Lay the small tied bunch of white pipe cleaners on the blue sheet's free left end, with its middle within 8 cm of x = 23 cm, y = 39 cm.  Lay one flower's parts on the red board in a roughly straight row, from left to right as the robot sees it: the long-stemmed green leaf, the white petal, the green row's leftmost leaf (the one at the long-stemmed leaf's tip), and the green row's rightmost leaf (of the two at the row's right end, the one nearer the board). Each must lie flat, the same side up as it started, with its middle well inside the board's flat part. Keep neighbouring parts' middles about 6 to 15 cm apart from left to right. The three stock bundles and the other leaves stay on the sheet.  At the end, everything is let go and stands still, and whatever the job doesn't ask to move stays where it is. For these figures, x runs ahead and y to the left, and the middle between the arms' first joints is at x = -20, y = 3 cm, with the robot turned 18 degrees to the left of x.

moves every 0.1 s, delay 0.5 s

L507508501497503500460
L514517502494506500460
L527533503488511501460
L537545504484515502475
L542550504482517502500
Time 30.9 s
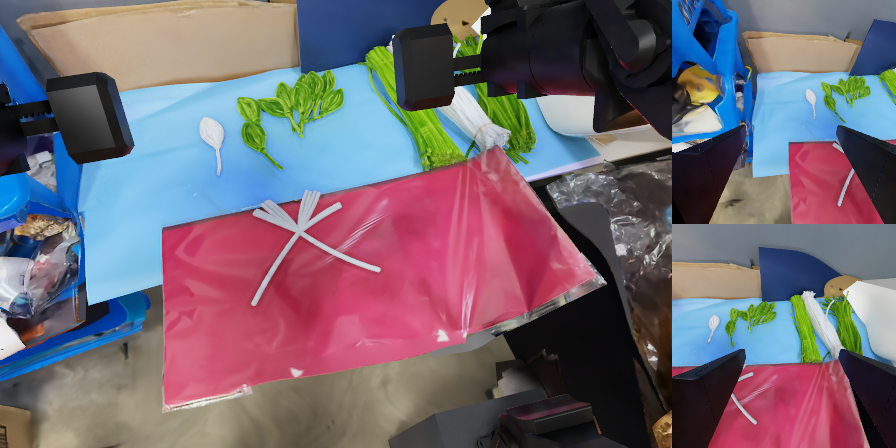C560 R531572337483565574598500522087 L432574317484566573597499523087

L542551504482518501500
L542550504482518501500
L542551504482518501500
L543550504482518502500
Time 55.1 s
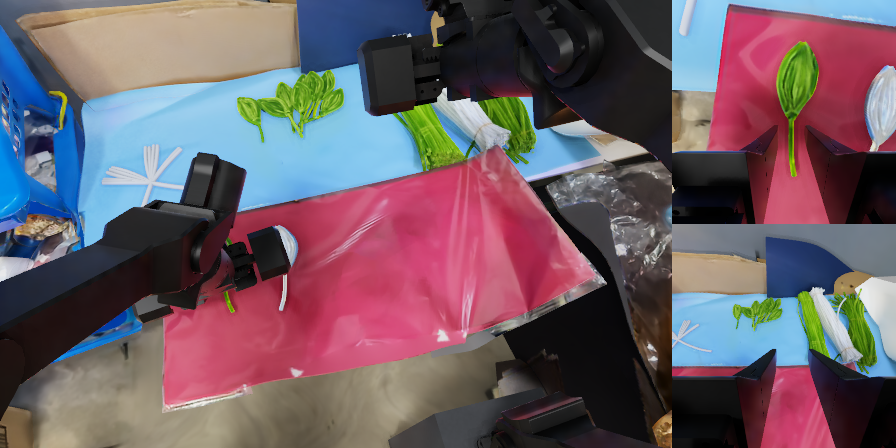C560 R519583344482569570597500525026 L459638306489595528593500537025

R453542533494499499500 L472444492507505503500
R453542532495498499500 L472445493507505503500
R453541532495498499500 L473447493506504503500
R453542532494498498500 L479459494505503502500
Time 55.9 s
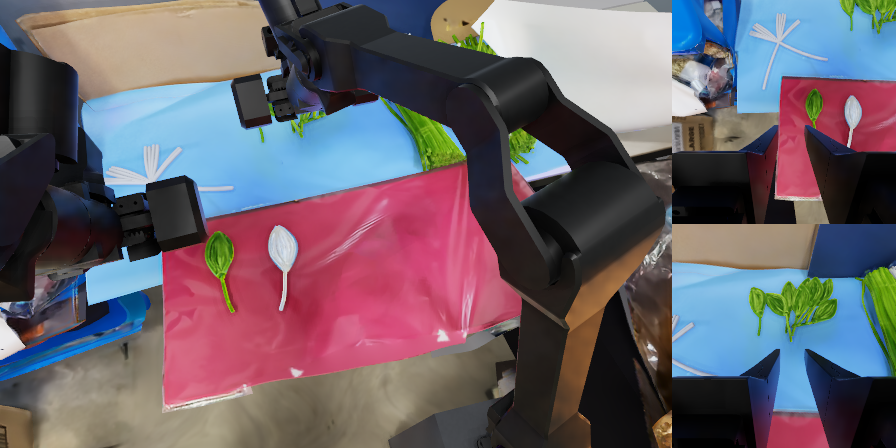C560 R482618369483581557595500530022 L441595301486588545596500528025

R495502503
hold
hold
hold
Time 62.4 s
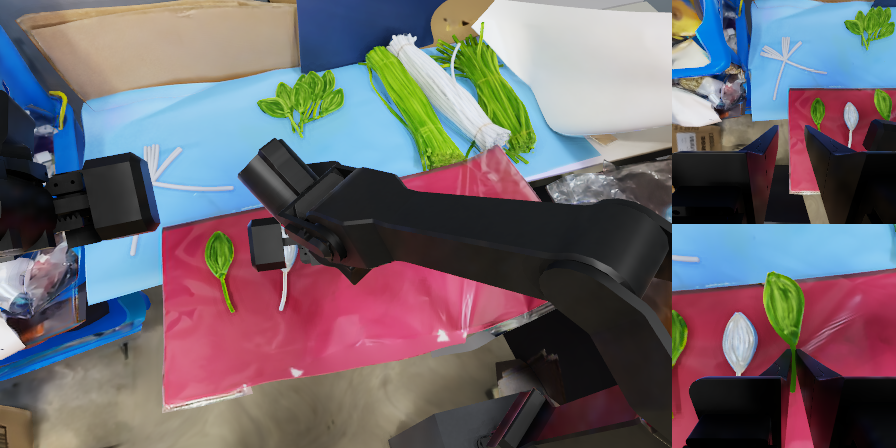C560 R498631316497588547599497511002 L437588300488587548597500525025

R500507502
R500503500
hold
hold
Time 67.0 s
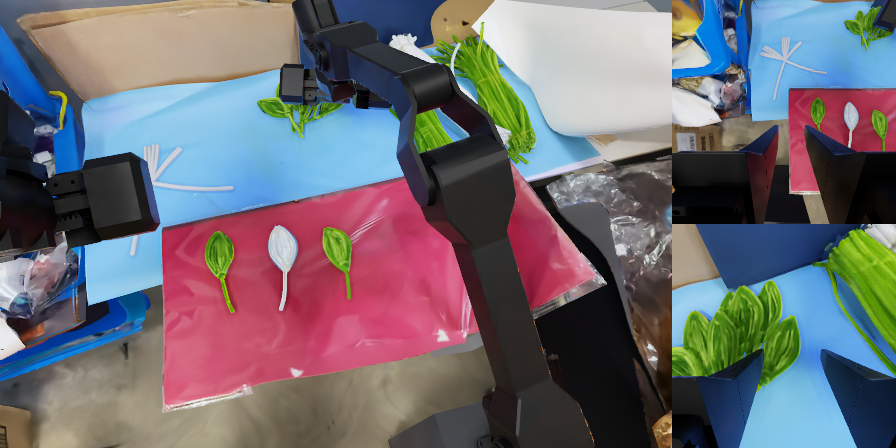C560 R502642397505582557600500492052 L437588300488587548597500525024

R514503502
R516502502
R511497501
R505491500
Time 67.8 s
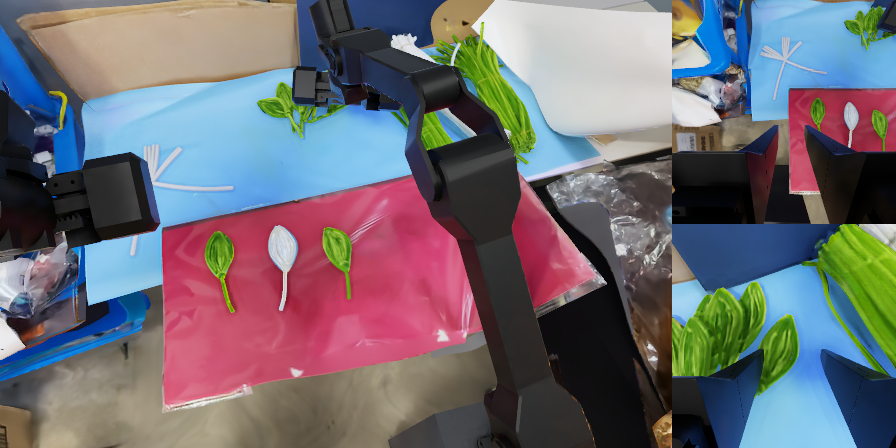C560 R507644400505581558600500491052 L437588300488587548597500525024

R502511501
R501509500
R500506500
R499505500
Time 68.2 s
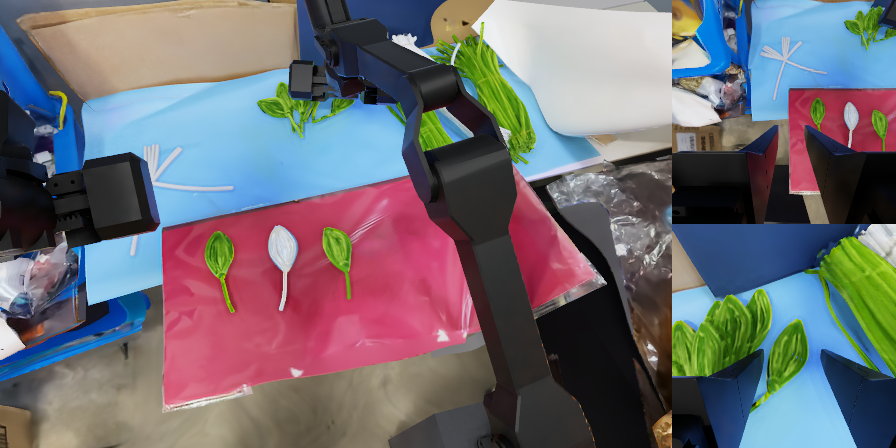C560 R503641400504582557600500492052 L437588300488587548597500525024

R500503500
R500502500
hold
hold
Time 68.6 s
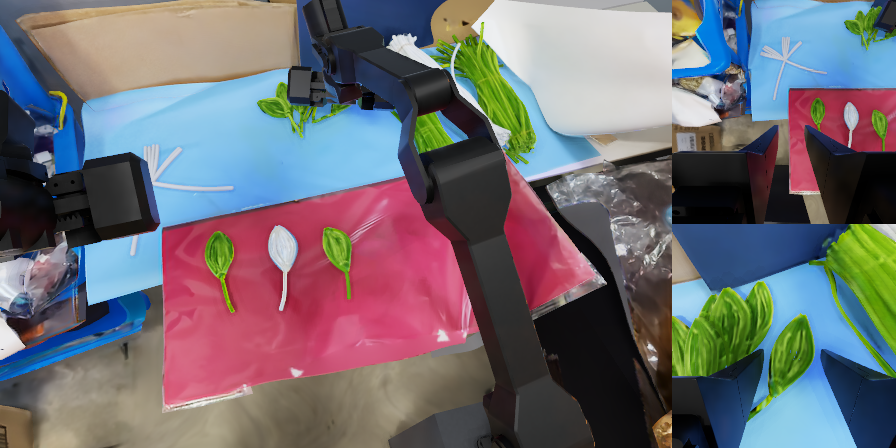C560 R504645400505582557600500492052 L437588300488587548597500525024

R500502499
hold
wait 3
R500501500501499500495
R500501500501499500495
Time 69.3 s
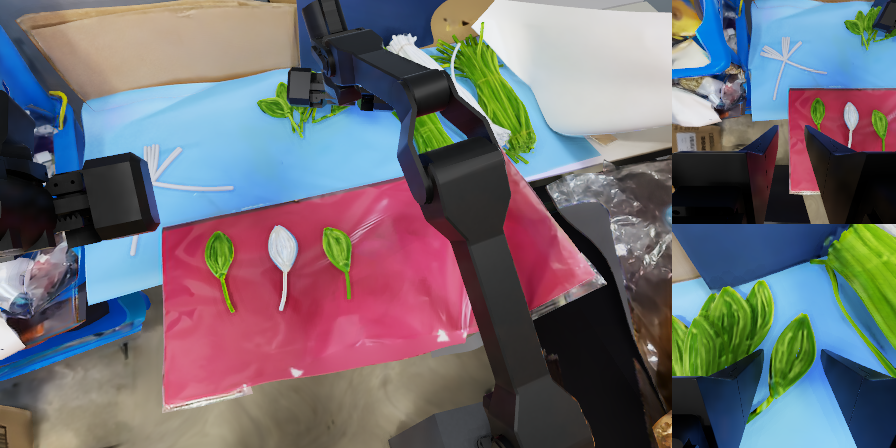C560 R504645401505581558600500492052 L437588300488587548597500525024

R500501500500500500492
R500500500500500500492
R500499500500500500495
R501500500500500500492
R501501500500501500495
R501500500500500500495
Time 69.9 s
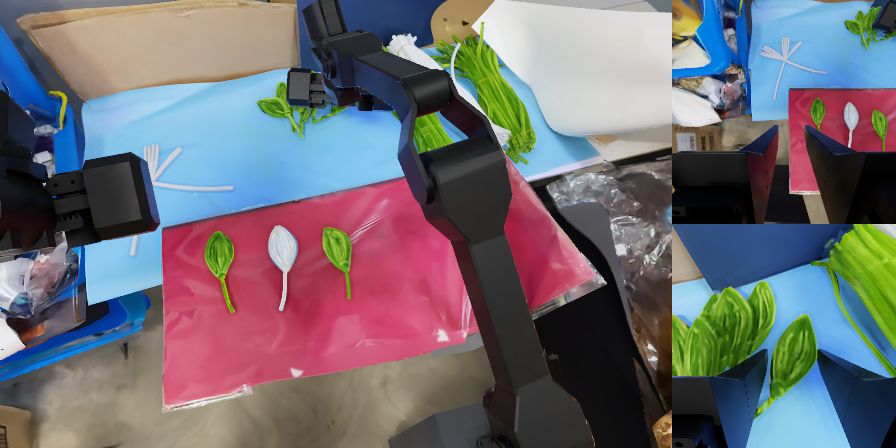C560 R504645401505581559600500492045 L437588300488587548597500525024

R503495502500500500492
R505493502499500500495
R508487503500501500495
R509482504501500500495
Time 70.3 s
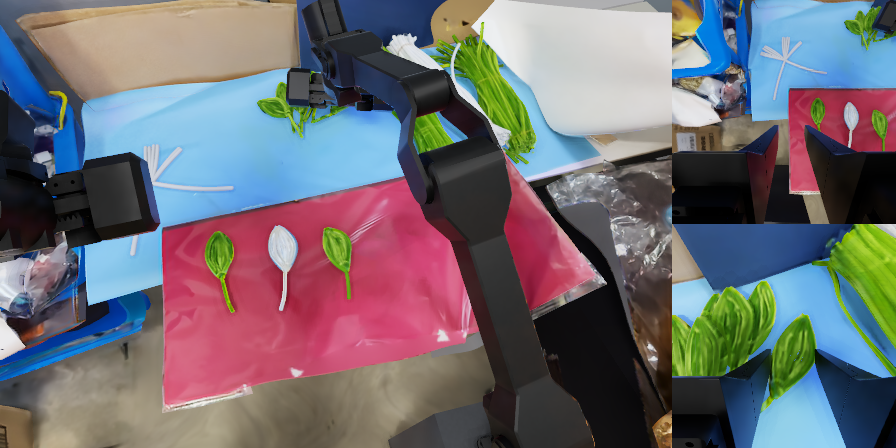C560 R503645401504581559600500493038 L437588300488587548597500525024

R504475500502500501506
R501469496
R498480496
R498491499
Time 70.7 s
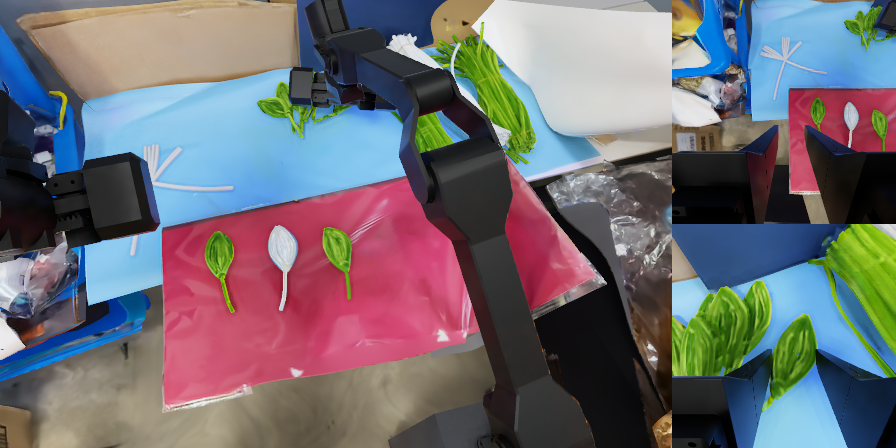C560 R506644401505582557600500491037 L437588300488587548597500525024

R499497501
R498496501
R498495501
R498496501
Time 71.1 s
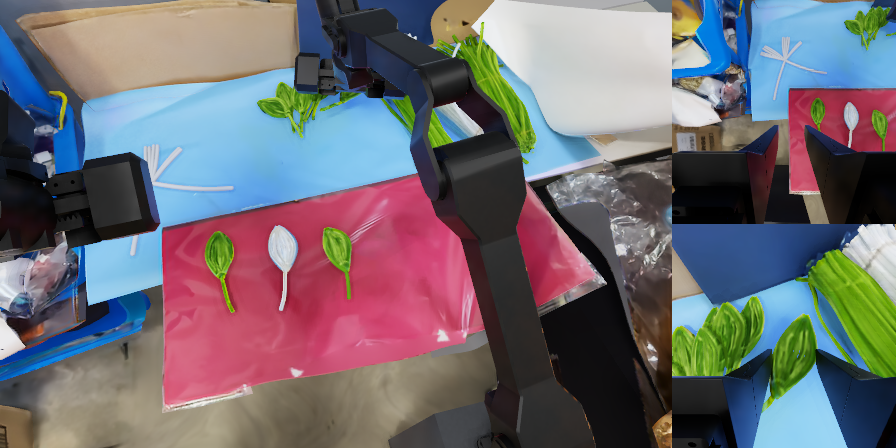C560 R507636400505581558600500492037 L437588300488587548597500525024

R499496501
R499497500
hold
hold
hold
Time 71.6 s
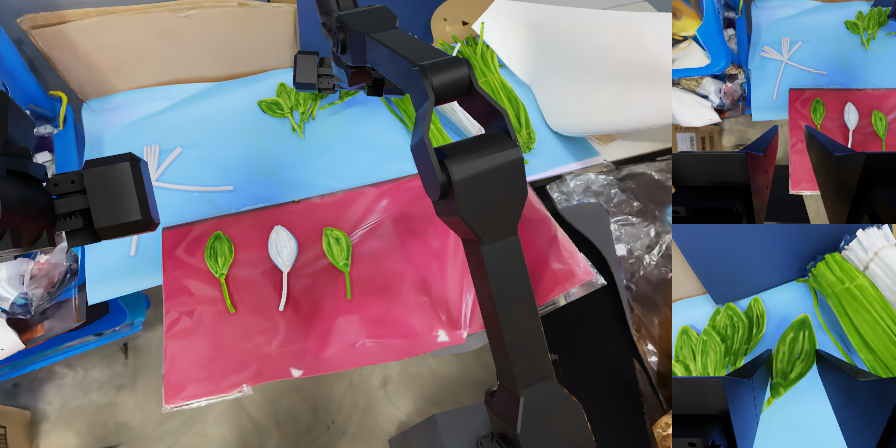C560 R507636400505582558600500492037 L437588300488587548597500525024

hold
R503500490499497499500
R505499479499494499500
R508501459499489499500
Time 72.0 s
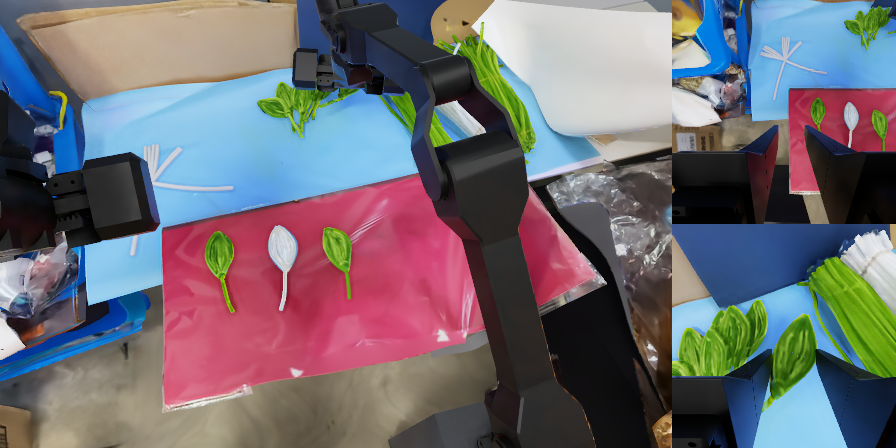C560 R507635400504581558600500492037 L437588300488587548597500525024

R511500445498486499500
R513501437498484499500
R513499437499484500500
R514500436498484499500
R513499436498484499500
R514500436498484499500
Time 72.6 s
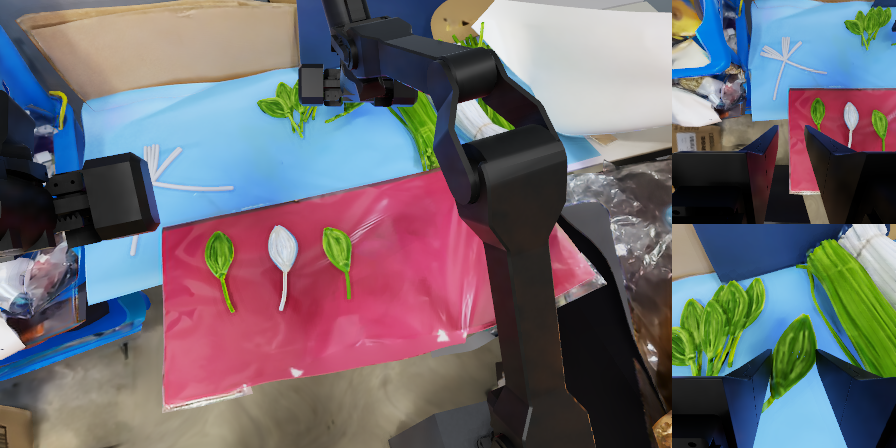C560 R510635385498582557600499504037 L437588300488587548597500525024

R514499436499484499500
R514499437498485499500
R513499438498484499500
R510504446498485499500
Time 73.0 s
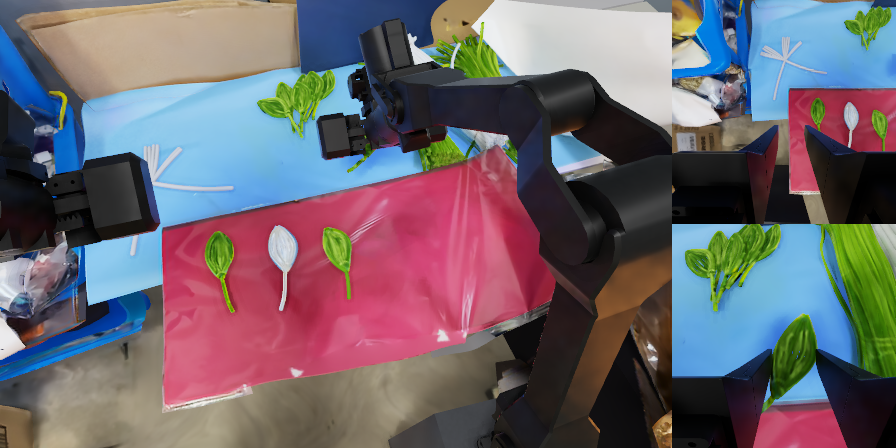C560 R516633360486584553596500526037 L437588300488587548597500525024

R509508452499487499500
R503516472499492500500
R500523487499496500500
R497520498
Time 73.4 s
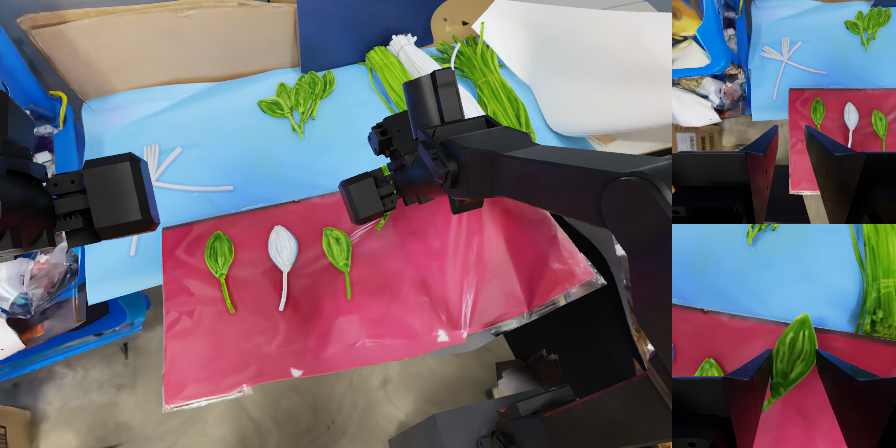C560 R521631335475585547589501546037 L437588300488587548597500525024

R497515501
R498507502
R500503500
hold
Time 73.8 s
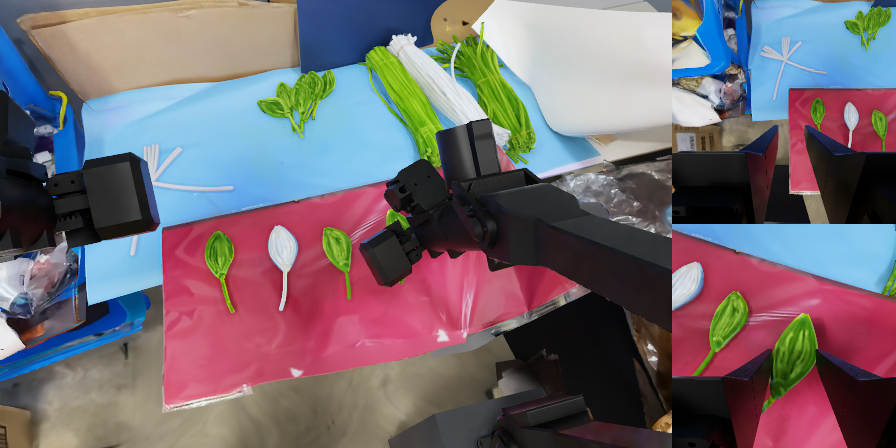C560 R523637322470585542582501557037 L437588300488587548597500525024

hold
R500501499500500500522
R500500500500500500522
R500500500500500500513
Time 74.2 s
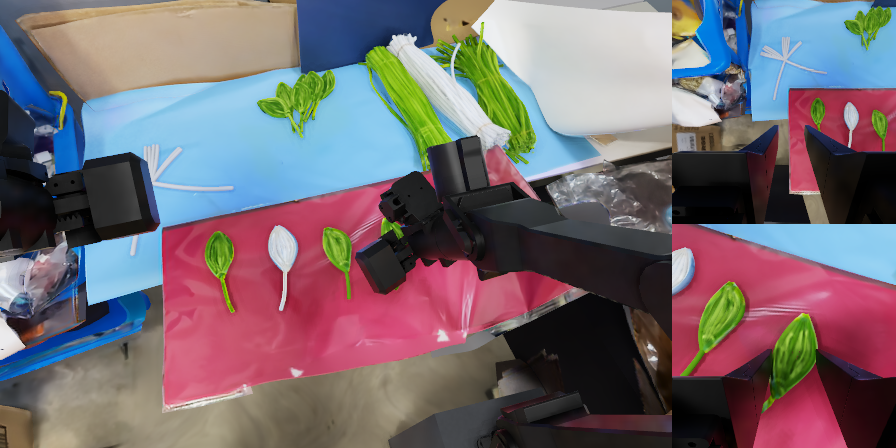C560 R522640323469585542582501558037 L437588300488587548597500525024

hold
hold
hold
hold
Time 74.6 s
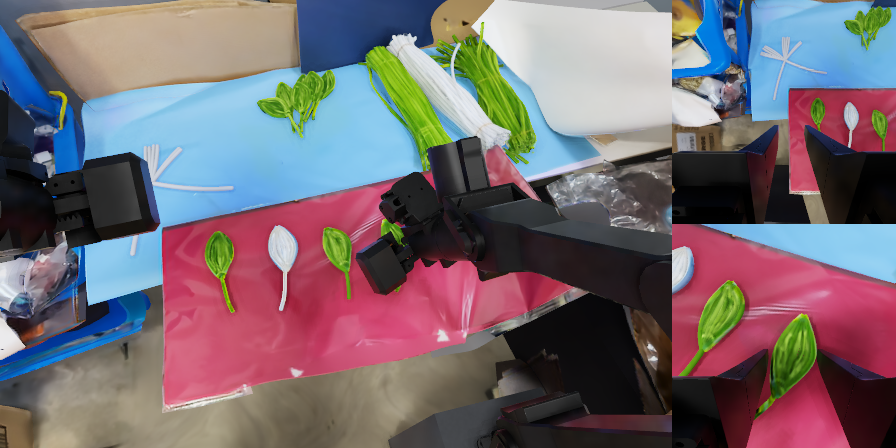C560 R522641322469585542582501558062 L437588300488587548597500525024

R502489496
R504477494
R513459505500504500500
R520448515500509500500
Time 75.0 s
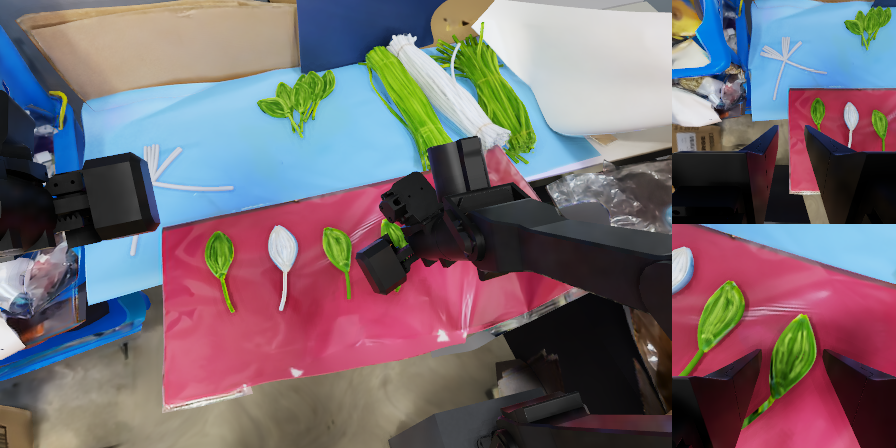C560 R522641322469585542582501558056 L437588300488587548597500525024

R526445529500514500500
R528451535499516499500
R529453540499517499500
R529453539499516499500
R523464530499513499500
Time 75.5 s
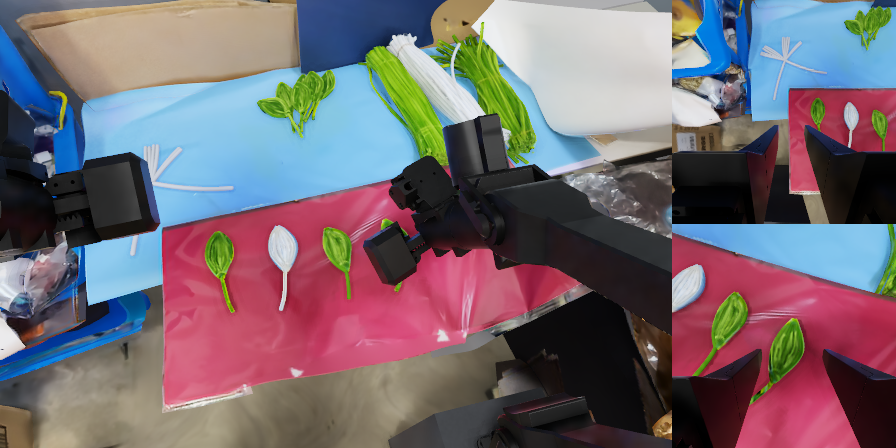C560 R527626324472586543585501553056 L437588300488587548597500525024

R516474522499509500500
R507489510499504500500
R502496504
hold
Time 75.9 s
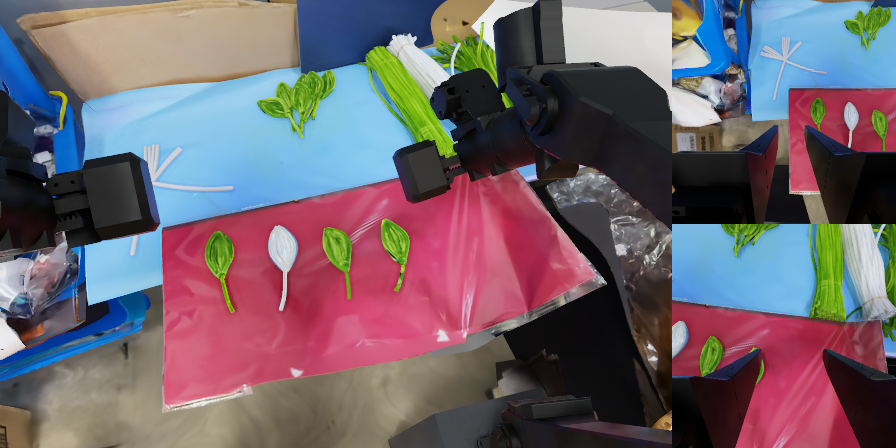C560 R538608339483587547595500533056 L437588300488587548597500525024

hold
hold
hold
hold
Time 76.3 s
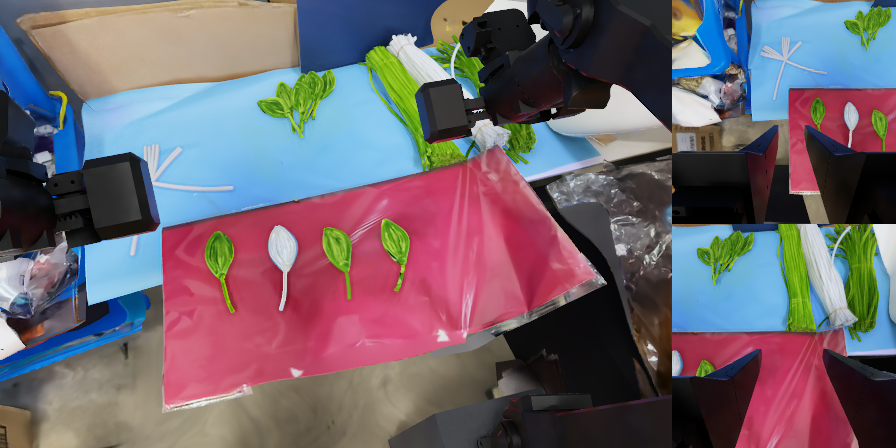C560 R542601345488587547597500525056 L437588300488587548597500525024

hold
hold
hold
hold
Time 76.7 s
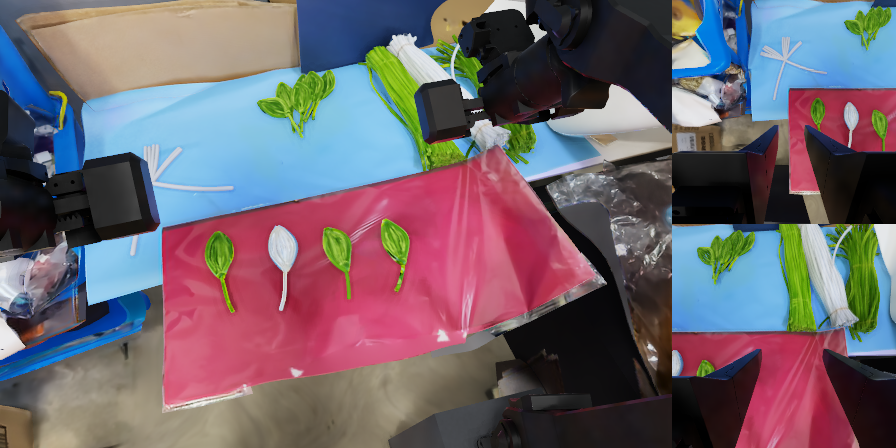C560 R542601345488587547597500525056 L437588300488587548597500525024

hold
hold
hold
hold
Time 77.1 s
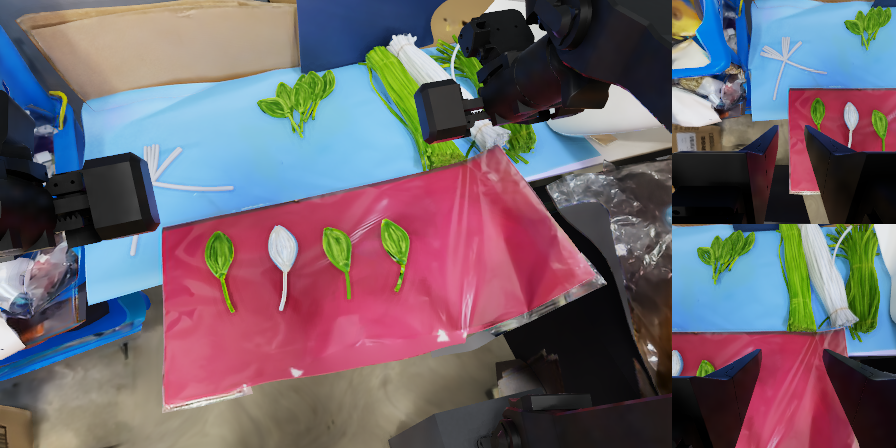C560 R542601345488587547597500525056 L437588300488587548597500525024

hold
hold
hold
hold
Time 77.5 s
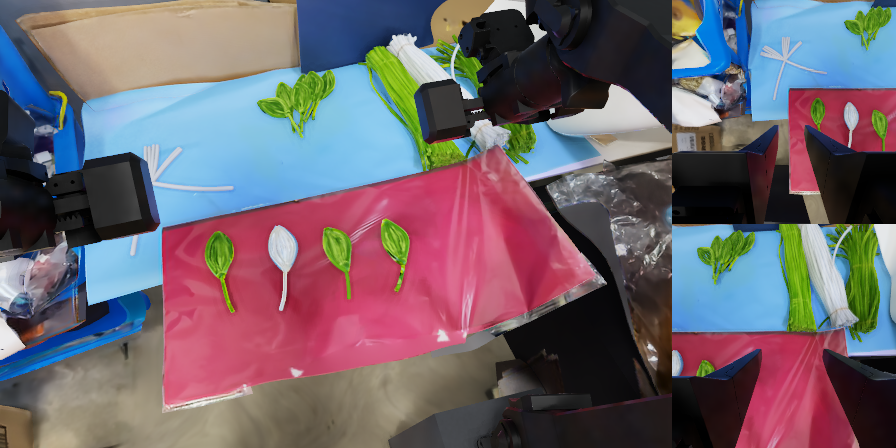C560 R542601345488587547597500525056 L437588300488587548597500525024

done
